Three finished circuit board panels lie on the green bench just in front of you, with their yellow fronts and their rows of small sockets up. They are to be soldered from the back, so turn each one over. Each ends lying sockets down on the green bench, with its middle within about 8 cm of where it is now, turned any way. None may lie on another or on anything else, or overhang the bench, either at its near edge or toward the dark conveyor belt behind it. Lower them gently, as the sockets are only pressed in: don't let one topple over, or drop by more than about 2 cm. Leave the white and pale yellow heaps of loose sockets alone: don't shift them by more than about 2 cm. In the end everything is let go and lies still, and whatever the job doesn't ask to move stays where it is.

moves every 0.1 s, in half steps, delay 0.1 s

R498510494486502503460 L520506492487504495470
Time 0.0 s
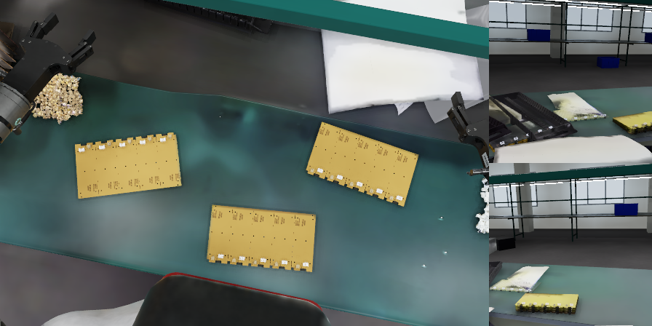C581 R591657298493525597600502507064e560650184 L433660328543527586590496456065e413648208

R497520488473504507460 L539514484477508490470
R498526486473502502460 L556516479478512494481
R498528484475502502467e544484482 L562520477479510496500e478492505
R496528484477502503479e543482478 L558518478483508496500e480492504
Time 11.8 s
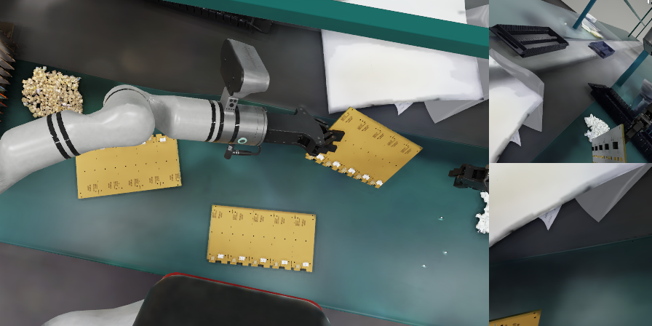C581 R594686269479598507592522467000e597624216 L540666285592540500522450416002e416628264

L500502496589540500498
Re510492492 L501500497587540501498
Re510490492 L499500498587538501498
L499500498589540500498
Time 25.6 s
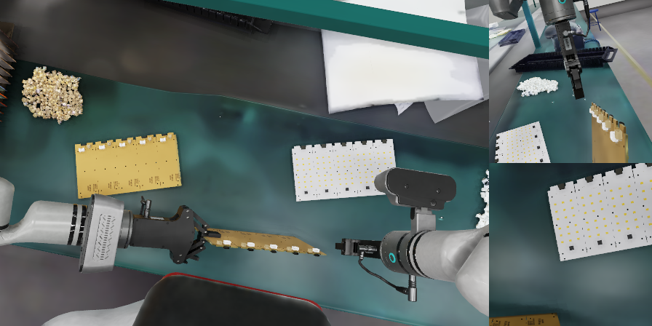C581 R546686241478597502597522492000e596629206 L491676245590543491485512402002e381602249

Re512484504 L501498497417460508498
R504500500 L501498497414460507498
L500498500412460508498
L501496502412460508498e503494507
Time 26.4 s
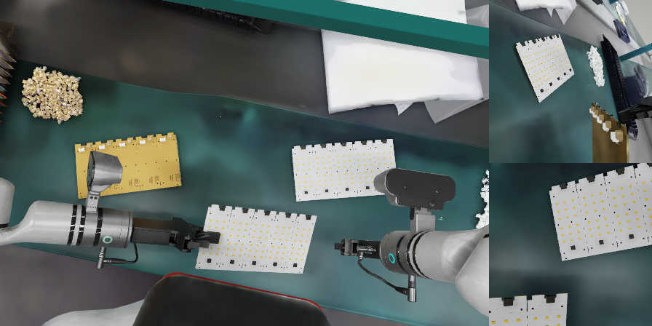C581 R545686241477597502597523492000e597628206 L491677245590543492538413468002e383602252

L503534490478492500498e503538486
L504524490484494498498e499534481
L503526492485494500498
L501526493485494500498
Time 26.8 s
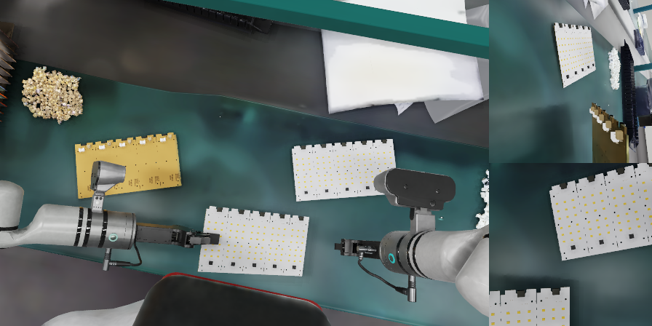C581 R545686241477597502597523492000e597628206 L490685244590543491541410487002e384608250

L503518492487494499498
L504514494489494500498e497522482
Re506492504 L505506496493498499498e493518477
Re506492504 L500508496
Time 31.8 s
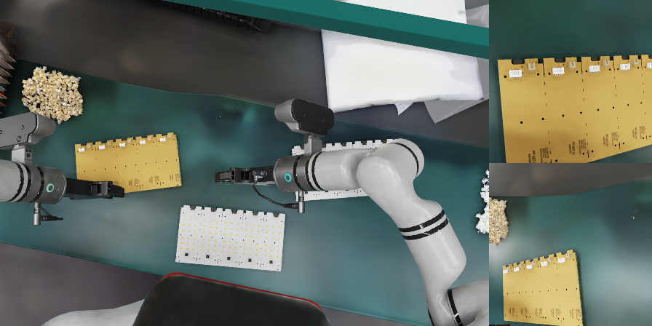C581 R492696273432574505574568503034e571642222 L440701266540592501592460505022e379583248

R432510534502498516500 L432508534498492512500
R455504521502500510500e488492522 L456506520499494507500
R459504515502500510500e494490522 L465508519501496508500e494508490
R465510521503498512500 L460512519499496509500e494512492
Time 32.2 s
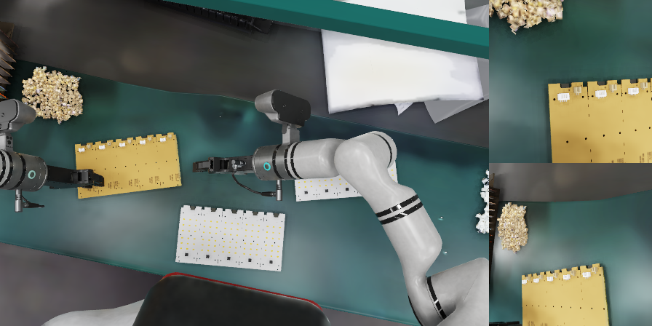C581 R482698278426567506567574504034e566642226 L430702271534594502594466508022e378584246

R465510519500498511500 L461514516499498509500
R464504513500500511500 L470510512499496507500
R471504510501500508500 L477508512
R477504507501500508500e493492516 L482510509500498504500
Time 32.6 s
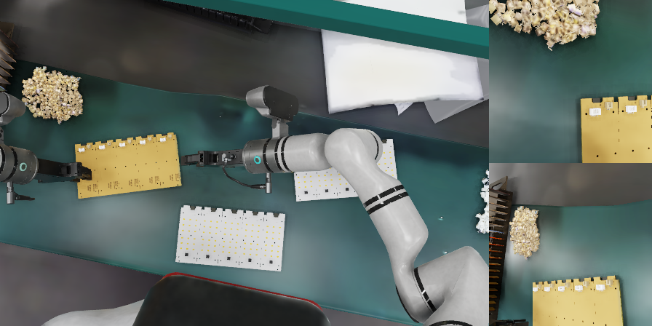C581 R476700281422562506562578506034e562641229 L424704274529596502595471510022e378585246

R481502506501498508500e498490516 L489512505500496506500
R490506506501500508500 L492510506500498506500
R490506506501500508500 L495508509500500506500
R482504503499500509500 L490510508500498506500
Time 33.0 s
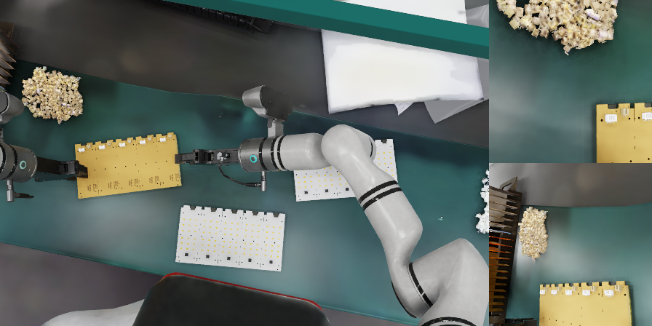C581 R473702282418557506558581508034e560640231 L421707275525597502596475513022e379586247

R482504503499498509500 L492510507e500514500
R489500500e496492512 L494506507e498512496
R494498500e507494508 L496504500
R502498504 L497502499
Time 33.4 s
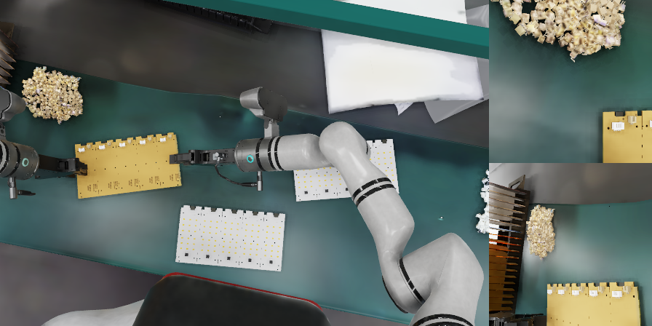C581 R470702282416553505554584508034e558640232 L420708276523597503596476513022e379587248

R503500503
hold
R503502501
hold
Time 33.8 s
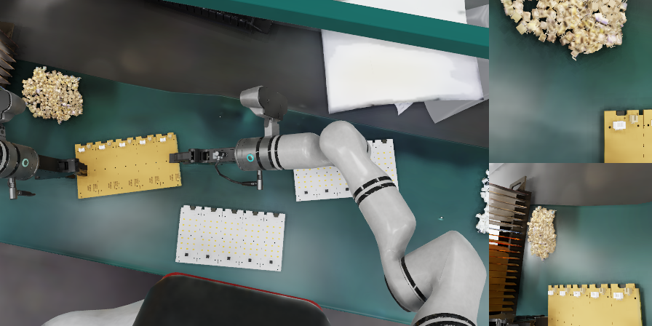C581 R470702282416553505554584508034e558639233 L420708276523597503596476513022e379587248

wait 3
R499502503 L499504503501500502477
R497504503 L498510505501500502477
R494500502 L500508506500502500488
R491498499500502500500 L500508506
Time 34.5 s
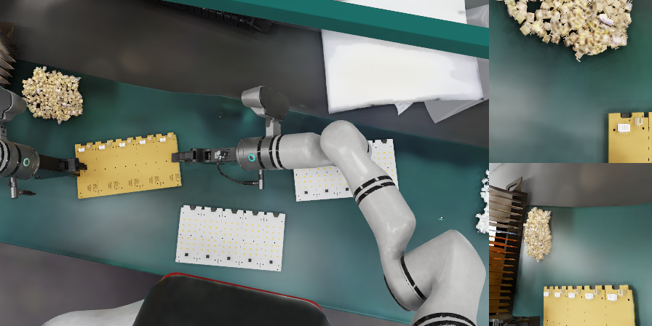C581 R471703283416554505554584508034e558639233 L419709277522597503597478513000e379588249

R492500501e508496503 L503510507
R497504499e507494508 L502508506
R500500506 L503504501
R497502503 L503504501
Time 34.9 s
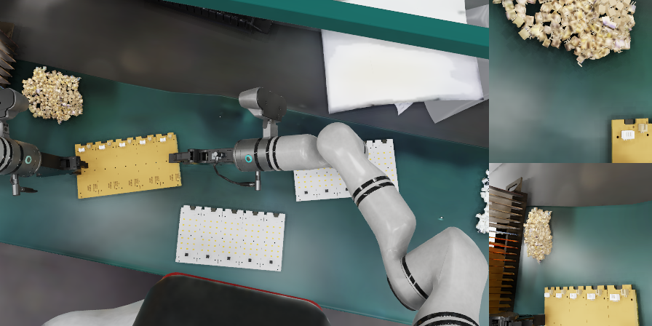C581 R470704283416554506554584507034e559639234 L419711278522597503597477513000e380590249

R494502502 L503506501e497514493
R492500501 L500508500e497514493
R492498501 L498508496
R493496499 L498508496
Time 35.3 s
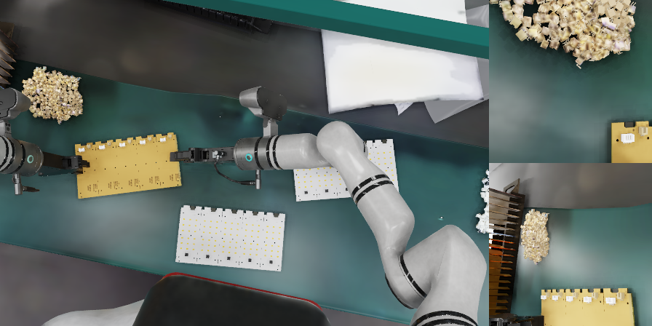C581 R470705283416555506555583508034e558638234 L420712278523597503596477513000e379592248

R493496499e509494505 L499508498
R495496498e511492506 L501508497
R500496504 L501508497
R500500500 L500500500
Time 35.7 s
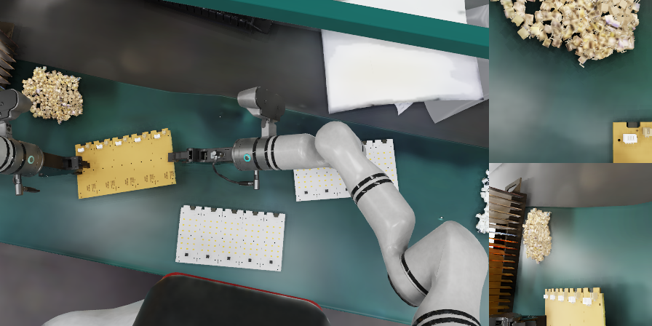C581 R469704283416554506554584507034e559638235 L420713278522597503597477513000e380592249

R500500500
L500498500
L500496500
hold
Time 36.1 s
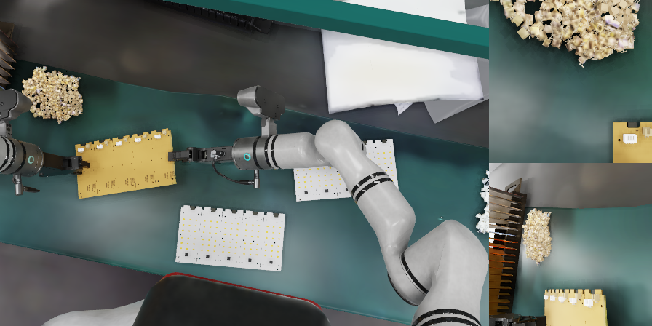C581 R469704284416554506555583508034e559637235 L420713278523597503597477513000e380592249

L499500498
L499502498
hold
hold
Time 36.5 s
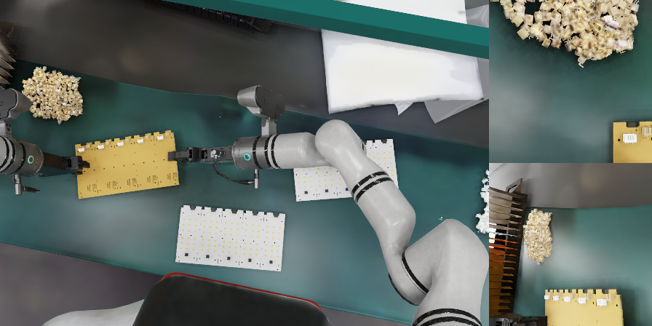C581 R469704284416554506554584508034e559637235 L420712278523597503596477513000e380592248

hold
hold
hold
R487504501501502502500 L500502500
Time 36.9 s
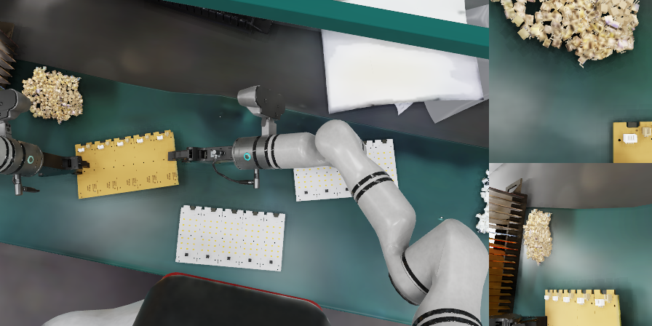C581 R469704284416554506554584508034e559637235 L420712278523597503596477513000e379592248

R477508501
R475504497
R475498497
R478498500
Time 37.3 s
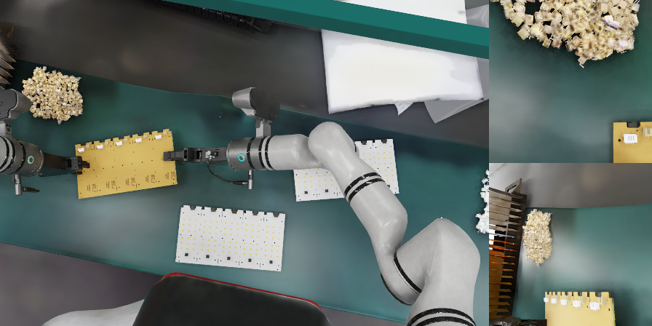C581 R466705284416554507554584508034e556638236 L420713278523597503597477513000e379592248

R478498498
R480498499
R480498498e495492509
R480498499e496492510
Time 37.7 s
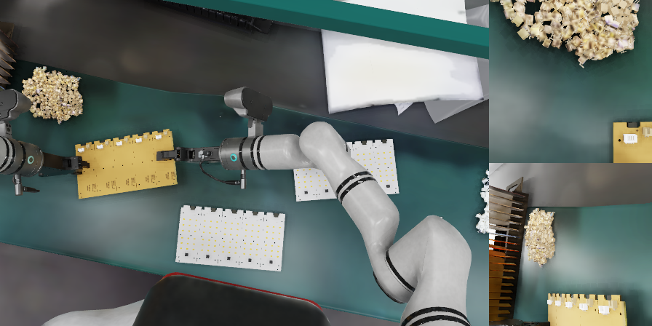C581 R463705284416554507554584508034e554637236 L420713278523597503597477513000e379592248

R488498503
R494500502
R494498496
R496498495
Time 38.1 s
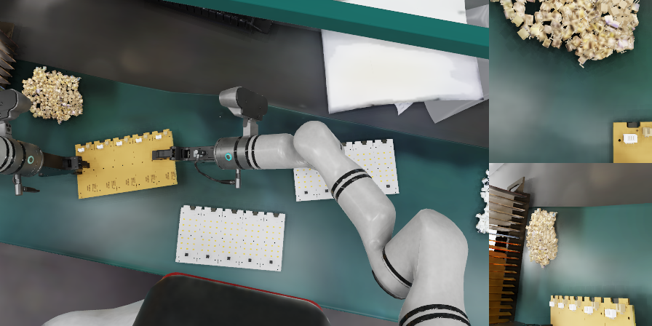C581 R461705284416554507554584507034e553636238 L420713278523597503597477513000e379592248

R497498497
hold
hold
hold
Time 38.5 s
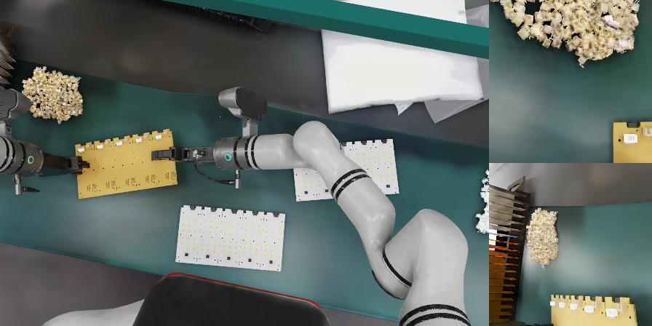C581 R461705284416554507554584507034e553636238 L420713278523597503597477513000e379592248

hold
R497498499498500501466 L499490498
R499496498498502501466 L497478499
R500492500500502500478 L487452499
R506496500501500497490 L475434502
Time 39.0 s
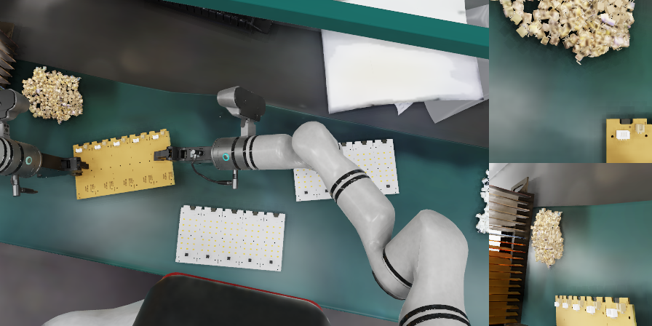C581 R459703284415552507552585506011e553636238 L420710277523597502596477512000e379590247

R512502502502498495491 L475450502
R510478503501498513491 L464444497
R509454501499500529491 L454426493
R504434498493504520493e537496496 L447428498
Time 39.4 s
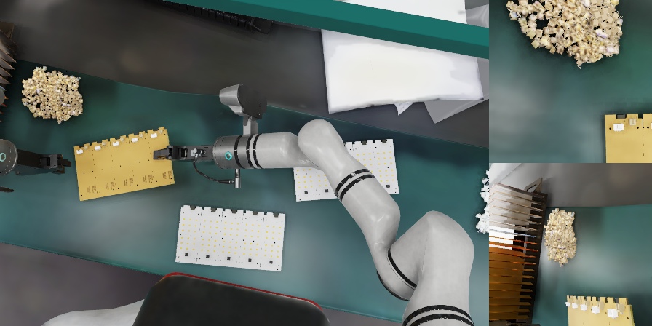C581 R460698284411546506546588507006e556636237 L414698277523597502597476511000e377580243

R500424494495502504500e562482505 L458440493
R504420498514494498500 L477460496
R510432503529490497500 L487474499501500502500
R506454500524490496500 L496484502
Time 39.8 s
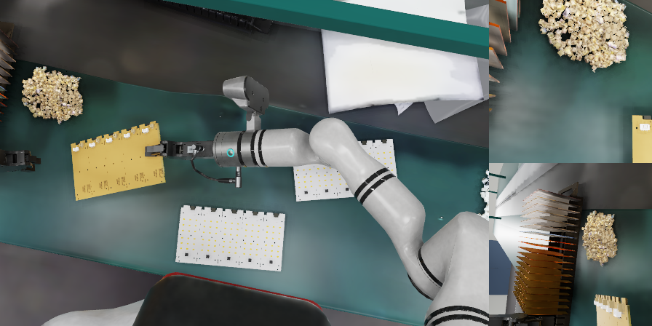C581 R458682282409540506541591511002e564634237 L408688276523597503597477512000e377571237

R504454498524490496499 L499492503e497500493
R500442494526488496499 Le495506493
R500448494523490497499
R504480500550480495499
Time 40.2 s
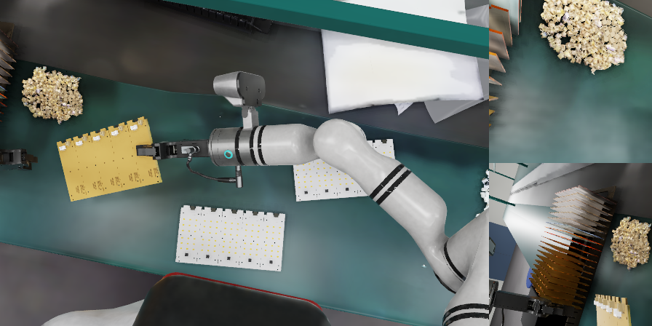C581 R458671280409540505540587529002e570630239 L407686276522597503597478512000e377571236

R506502504579466491499
R503502503584462494499
R500502500584462494499
R500504500582464494499
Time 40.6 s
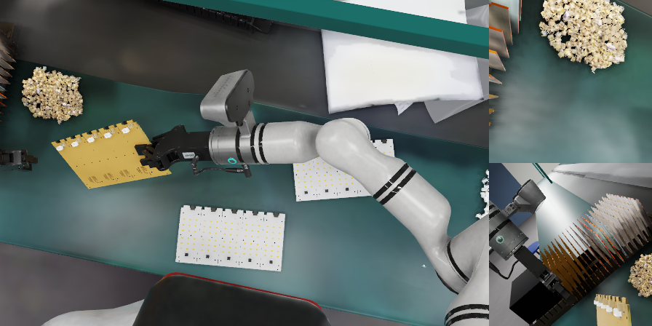C581 R458669281409541506532560574002e570630239 L407686276522597503597478512000e377571236

R500502500584462494499
R500502500582462494499
R500502500582462494499
R502504499584462494499
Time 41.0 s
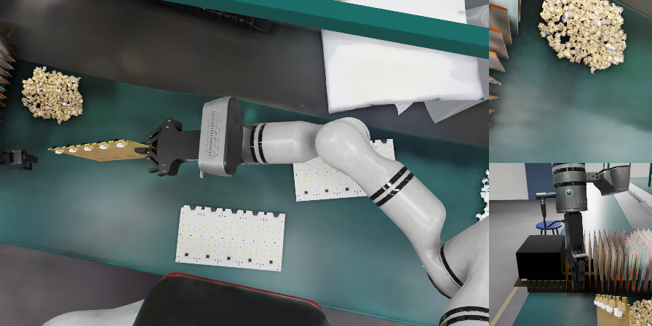C581 R458669281409541506503493600002e569632237 L407686276522597503597478512000e377571236

R503504501584462494499
R500502500582462494499
R500502500582462494499
R501504502584462494499
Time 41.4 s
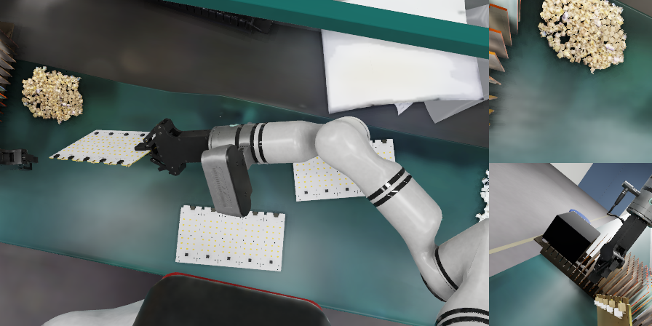C581 R458669280409541505475436572002e567634236 L407686276522597503597478512000e377571236

R501504502584462494499
R496530491555472497499
R491558482525484498499
R486560477513488499499
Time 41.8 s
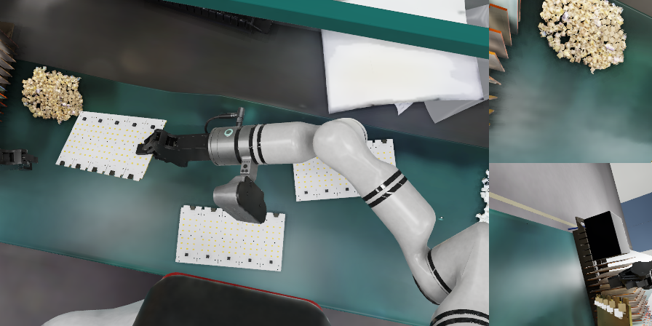C581 R458673280409542504460412525002e565636235 L407686276522597503597478512000e377571236

R485550480511488500499
R489544485509490501499
R491536489507492501499
R492528490505494502499e490496508
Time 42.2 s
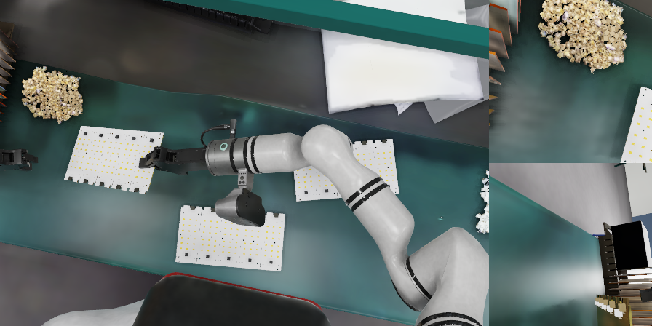C581 R456684277410543501458410513002e560639233 L407686276522597503597478512000e377571236

R493522492505494502499e494492511
R498514501
R498512501
R496510495500496500499
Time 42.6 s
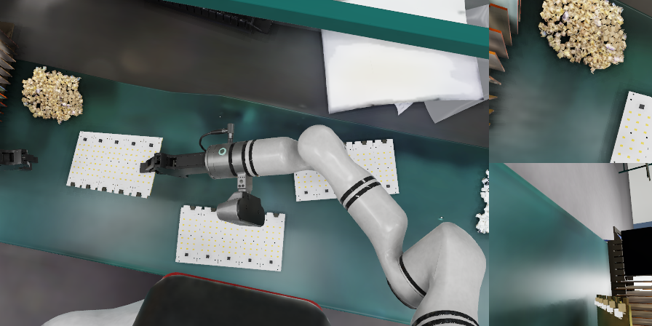C581 R455689275409542499458410508002e558638234 L407686276522597503597478512000e377571236

R497512497
R496512500498496501499
R497512497e489488515
R497506497e495488515
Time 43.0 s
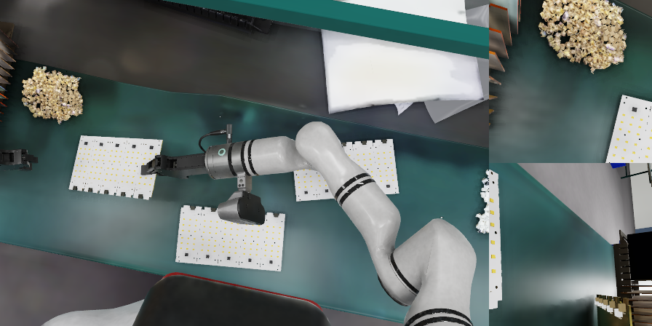C581 R455692275409542497458410507002e555638236 L407686276522597503597478512000e377571236

hold
R503502507
hold
hold
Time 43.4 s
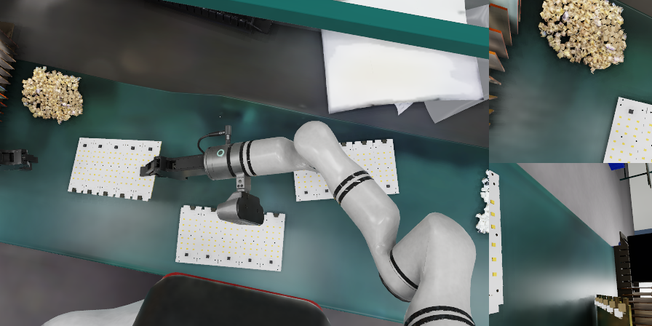C581 R455692275409542496458410507002e555637237 L407686276522597503597478512000e377571236

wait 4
R502510499500498500526 L500500500500500500535
R503520501500498500526 L500500500500500500535
R499530498498500496520 L500500500500500500527
R494536496499500492505 L500500500500500500508
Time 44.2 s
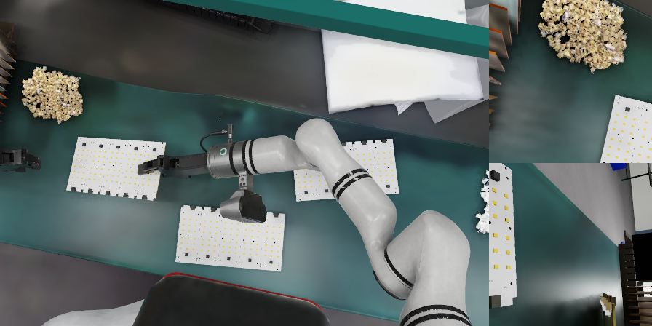C581 R456695275409542496458410507023e553636238 L407686276522597503597478512026e377571236

R497544497499500487500
R498548496498498484500
R500532496499498487500
R498524494499498481500
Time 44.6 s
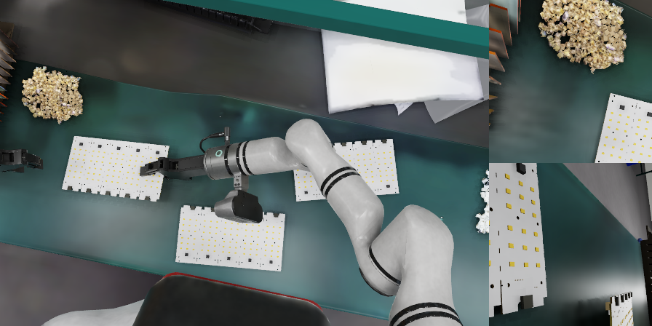C581 R455702276413549496451413509027e549635239 L407686276522597503597478512034e377571236

R500528496497498471500
R512520502498498464500e506454541
R516510502499496461500e503440550
R520502507503498475500
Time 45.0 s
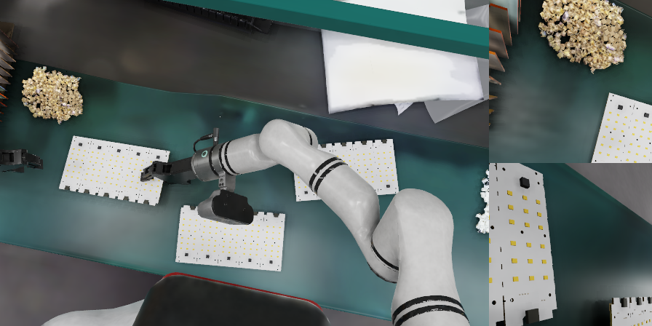C581 R456707274425566492434426513027e549630244 L407686276522597503597478512034e377571236

R520500507504496490500
R523504504501498493500
R520504502501500493500
R519504499501498493500
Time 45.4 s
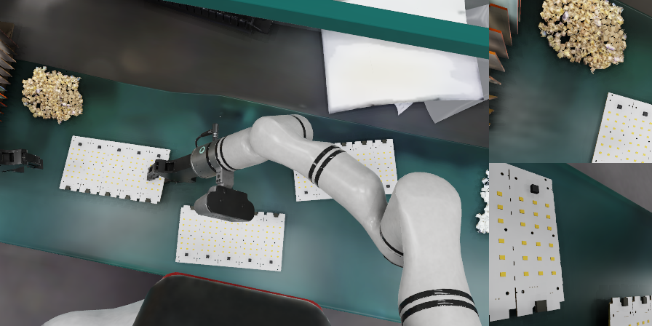C581 R459707274431572492427432513027e550625248 L407686276522597503597478512034e377571236

R518504501501500493500
R512504502
R506504504
R506504504
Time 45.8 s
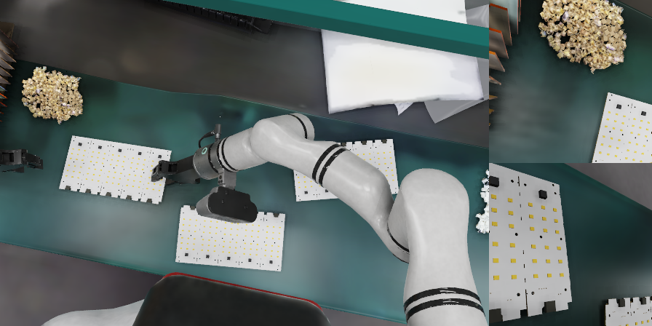C581 R461707274433574492426434513027e552624249 L407686276522597503597478512034e377571236

R505504502
R504502500
R504502500
R503502503
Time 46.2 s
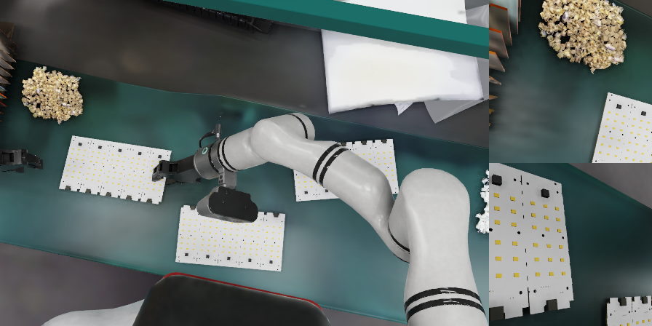C581 R461707274434574492425435512027e552624249 L407686276522597503597478512034e377571236

hold
hold
hold
hold
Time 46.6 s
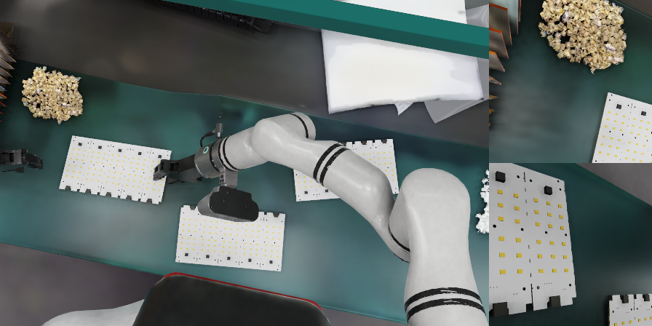C581 R461708274434575492425435512027e553623249 L407686276522597503597478512034e377571236

R514486497
R527472493
R535448501
R533428506
R521424509
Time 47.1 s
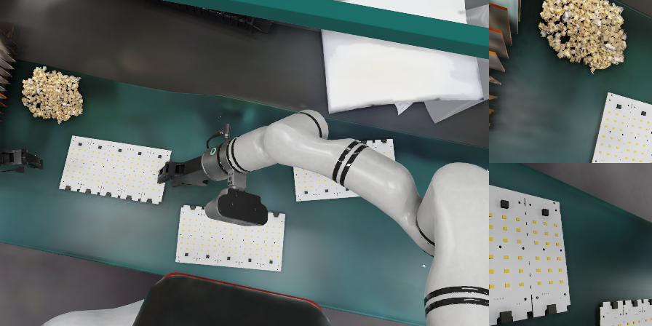C581 R465699272434574491425435513027e559619250 L407686276522597503597478512034e377571236

R515432509
R507460506
R505486507
hold
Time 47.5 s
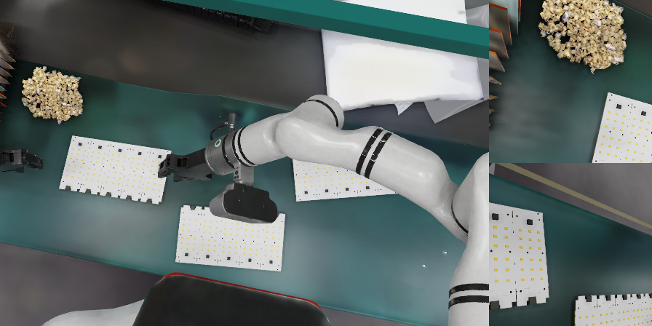C581 R468689273434575492425435512027e565611253 L407686276522597503597478512034e377571236

hold
hold
hold
hold
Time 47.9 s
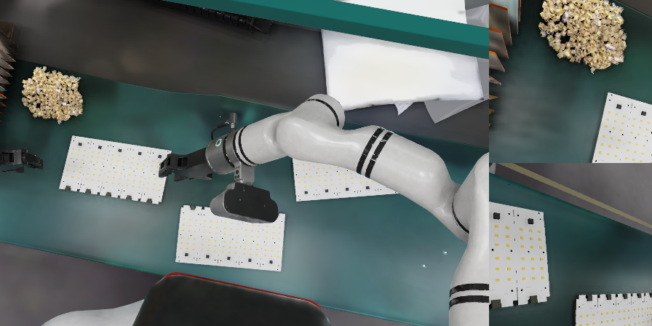C581 R468689273434575492425435512027e565611253 L407686276522597503597478512034e377571236

hold
hold
hold
hold
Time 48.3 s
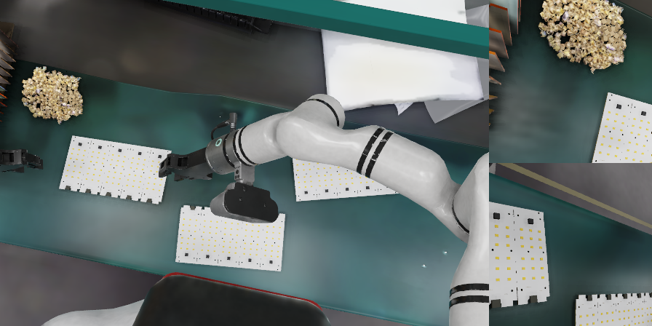C581 R468689273434575492425435512027e565611253 L407686276522597503597478512034e377571236

hold
hold
hold
hold
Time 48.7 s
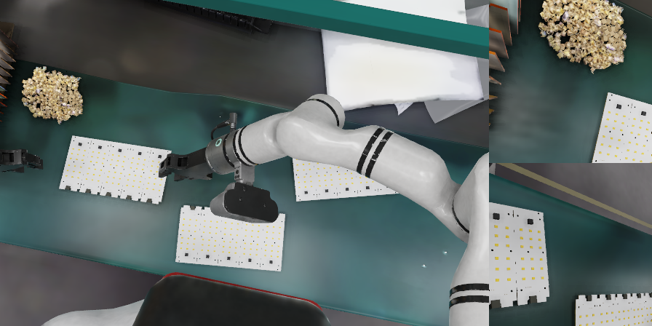C581 R468689273434575492425435512027e565611253 L407686276522597503597478512034e377571236

done
